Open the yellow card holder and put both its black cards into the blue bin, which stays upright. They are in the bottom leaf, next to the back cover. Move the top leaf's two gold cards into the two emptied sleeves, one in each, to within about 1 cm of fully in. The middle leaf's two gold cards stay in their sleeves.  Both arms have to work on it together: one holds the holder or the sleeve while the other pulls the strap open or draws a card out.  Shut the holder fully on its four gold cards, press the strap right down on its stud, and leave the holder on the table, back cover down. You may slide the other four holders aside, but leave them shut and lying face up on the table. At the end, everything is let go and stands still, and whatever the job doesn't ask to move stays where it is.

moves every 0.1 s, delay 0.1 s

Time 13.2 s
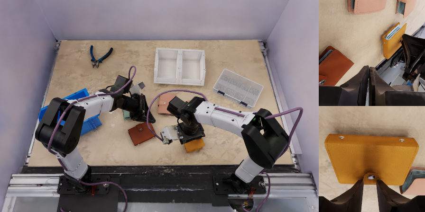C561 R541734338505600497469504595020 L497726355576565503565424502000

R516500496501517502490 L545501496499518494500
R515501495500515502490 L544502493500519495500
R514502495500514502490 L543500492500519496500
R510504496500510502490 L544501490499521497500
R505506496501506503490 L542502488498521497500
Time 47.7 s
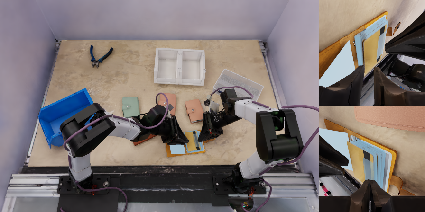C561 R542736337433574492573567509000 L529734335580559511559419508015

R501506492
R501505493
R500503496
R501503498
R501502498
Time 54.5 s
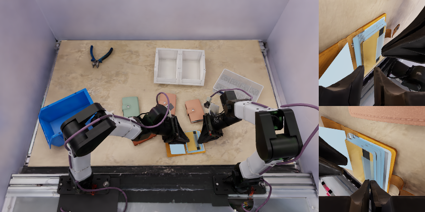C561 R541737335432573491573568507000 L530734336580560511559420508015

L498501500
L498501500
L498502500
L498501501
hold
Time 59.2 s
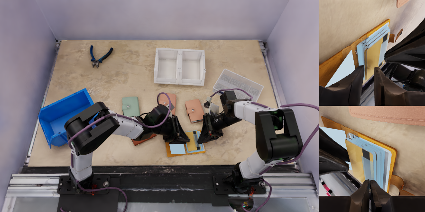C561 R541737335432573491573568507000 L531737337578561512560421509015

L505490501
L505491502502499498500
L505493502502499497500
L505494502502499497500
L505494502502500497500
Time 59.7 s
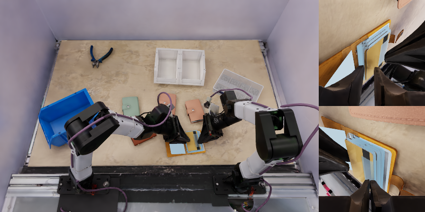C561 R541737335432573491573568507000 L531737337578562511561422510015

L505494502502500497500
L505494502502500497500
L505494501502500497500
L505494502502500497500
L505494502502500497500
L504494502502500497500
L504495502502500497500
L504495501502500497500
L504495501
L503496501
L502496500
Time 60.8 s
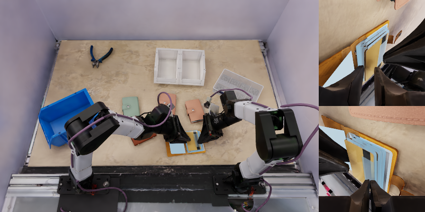C561 R541737335432573491573568507000 L531736337578561513561421510016

L502497500
L502497500
L501497500
L501498500
L501498500
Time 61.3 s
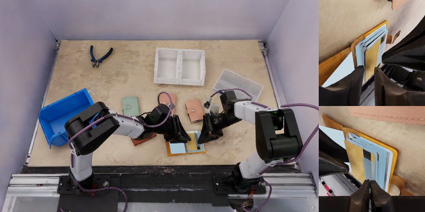C561 R541737335432573490573568507000 L532736338578561513560421509016

L501498500
L501498500
L501498499
L501498499
L496497499
L492495498
L487494497
L484493497
L484493496
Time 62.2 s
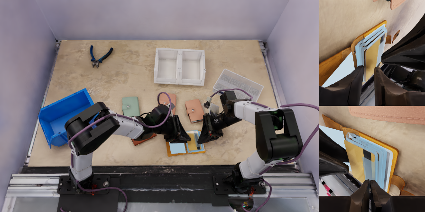C561 R541737335432573490573568507000 L532736338579560514559420508016

L485494494
L487495495
R501501501 L486502495498501503500
R501502502 L485506495497501505500
R501502502 L488504495497501505500
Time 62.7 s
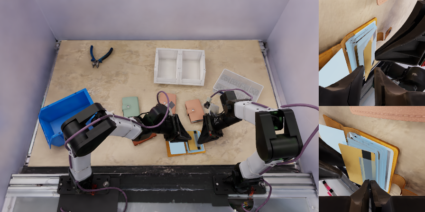C561 R541736335432573490572569506000 L532732337582556514556417506016

R501502502 L492502496497501505500
R502502502 L496505495496501506500
R502503502 L499509496496501506500
R502502502 L499513495496501507500
R501501503 L497518494495501508500
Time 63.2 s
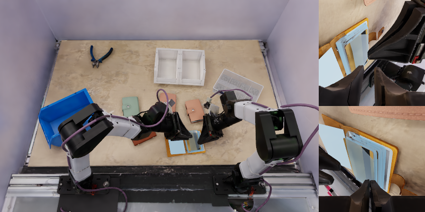C561 R541737334432573490573568506000 L533728339583553516553415505016

R501501503 L494521492494501509500
R501501503 L492523493494500510500
R501501503 L492523493494500510500
R501501503 L492523493494500510500
R501501503 L492523493494500510500
R501501503 L491524493494500510500
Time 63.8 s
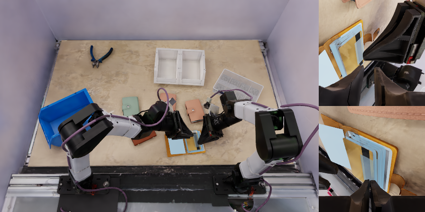C561 R541737334432573490573568506000 L533727339584552516552415504016

R501501503 L491523493494500509500
R501501503 L492518494495500508500
R501501503 L494511495497500505500
R501500503 L496505497499500503500
R501500503 L499501498
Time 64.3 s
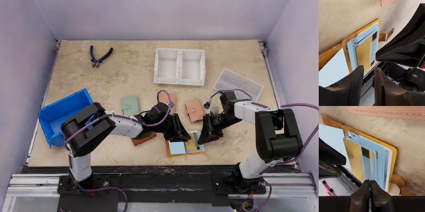C561 R541737334432573489573568506000 L531733338579560513559420509016

R501500503
R501500503
R501501503 L501498501
R501500503 L500498501
R501500503 L500498501
R501500503 L500498501
R501500503 L500498501
R501500503 L500498501
R501501503 L500498501
R501500503 L500498501
R501500503 L501498501
R501500503
R501501503
R501500503 L502498501
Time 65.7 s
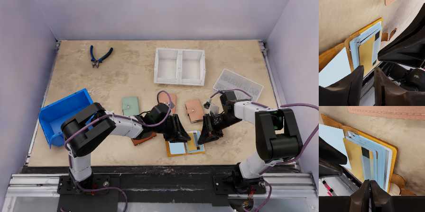C561 R541737334432573489573568506000 L531733337579560513560420509016

R501500503 L503498501
R501500503 L504498501
R501500503 L505497501
R501501503 L505497501
R501500503 L504498501
R501500503 L503501500
R501501503 L503503499
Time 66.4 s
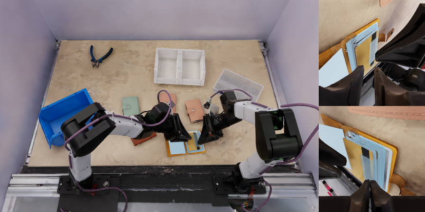C561 R541737334432573489573568506000 L532732338579560513559420509016

R501501503 L503505499
R501501503 L502507499
R501500503 L502508499
R501500503 L502510499
R501500503 L501509499
R501500503 L501508499
R501500503 L500507498
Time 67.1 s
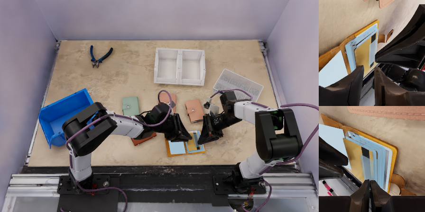C561 R541737334432573489573568506000 L532733338580559514558419508016

R501500503 L500507498
R501501503 L500507498
R501501503 L500507498
R501500503 L500505499
R501500503 L500502500
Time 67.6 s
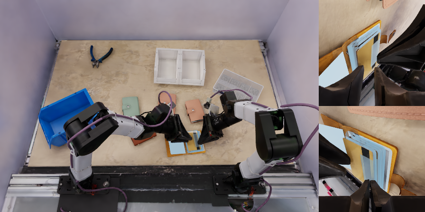C561 R541737334432573489573568506000 L533734338579560513559420508016

R501500503
R501500503
R501500503 L500501500
R501500503 L500503500
R501500503 L499504500
R501501503 L499505500
R501500503 L498505499
R501500503 L498505499
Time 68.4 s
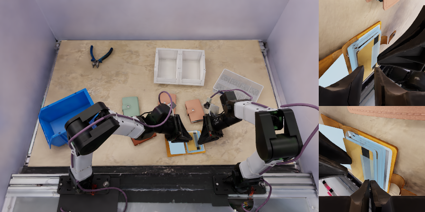C561 R541737334432573489573568506000 L533734338580559514559419508016

R501500503 L498504499
R500500503 L498504499
R500500503 L497505499
R500500503 L498504499
R500500503 L498504499
R500500503 L498504499
R500500503 L497504499
R500500503 L497504499
R500500503 L497503498
R500500503 L497503499
R500500503 L497503499
R500500503 L498503499
R500500503 L498503499
R500500503 L498503499
R500500503 L498503499
R500500503 L498503499
R500500503 L498503499
R500500503 L498503499
R500500503 L498503499
R500500503 L498503499
R500500503 L498503498
R500500503 L498502498
R500500503 L498502498
R500500503 L498502499
R500500503 L499502499
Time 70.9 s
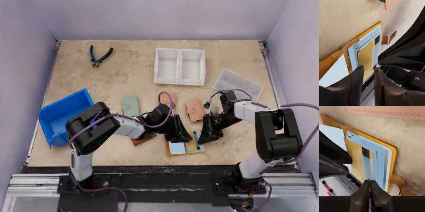C561 R541737334433573490573568506000 L533735338580559514558419508015

R500500503 L499502499
R500500503 L499502499
R500500503
R500500503 L497501499
R500500503 L496501499
R500500503 L494501499
R500500503 L493501498
R500500503 L492501497
R500500503 L491501496
R500500503 L491501496
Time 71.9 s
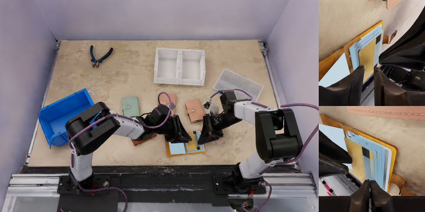C561 R541737334433573489573568506000 L532735337580558514558419508015

R500500503 L493501497
R500500503 L494501498
R500500503 L494501498
R500500503 L495501499
R500500503 L495501499
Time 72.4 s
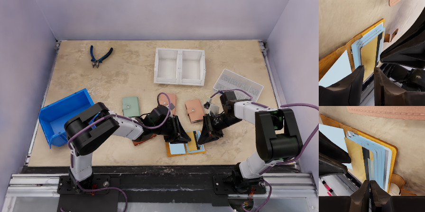C561 R541737334433573489573568506000 L531735337580559513558419508015

R500500503 L497500500
R500500503 L505490505503501496500
R501500503 L506489505503501496500
R501500503 L506489505503501496500
R501500503 L506490505503500496500
